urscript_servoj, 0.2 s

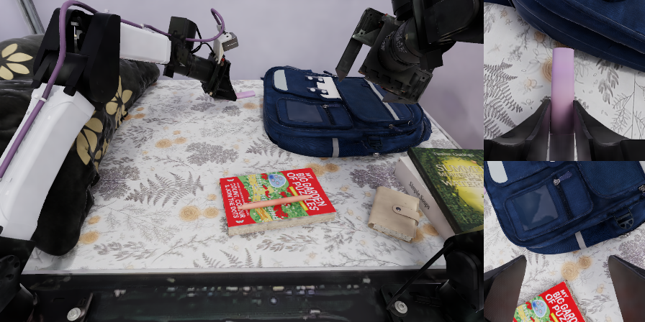R joints 20 63 50 -25 24 38, 324 -239 204, 82 -14 -55, -34 -90 -29, 87. L joints -17 152 127 -14 48 29, 575 9 56, 28 -86 -44, -95 -31 1, 23. Camera -168 2 437, 76 -2 -65, -2 -100 1
servoj([0.3468, 1.1040, 0.8792, -0.4335, 0.4165, 0.6580]) # right
rq_move(0) # right
servoj([-0.2954, 2.6536, 2.2150, -0.2444, 0.8357, 0.5092]) # left
rq_move(187) # left

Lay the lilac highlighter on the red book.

servoj([-0.3095, 2.4164, 1.9314, -0.2175, 0.8483, 0.5157]) # left
rq_move(255) # left
